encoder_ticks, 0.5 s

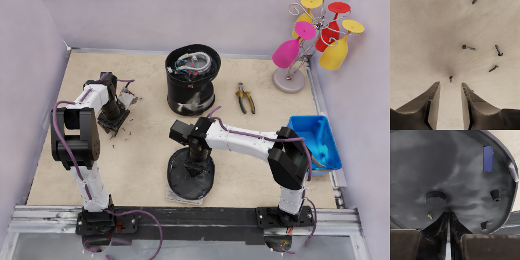R joints 58 110 82 -63 1 79, 151 10 60, 0 0 -100, -35 -94 0, 4. L joints 0 112 78 -54 1 29, 335 319 30, 4 -1 -100, -50 -86 -1, 25. Camera -146 61 956, 46 -6 -88, -4 -100 5
2712,3301,2982,1336,2054,2950,4,2050,3324,2934,1434,2059,2381,25

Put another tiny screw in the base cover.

2711,3301,2987,1327,2054,2948,0,2059,3345,2909,1449,2058,2393,26
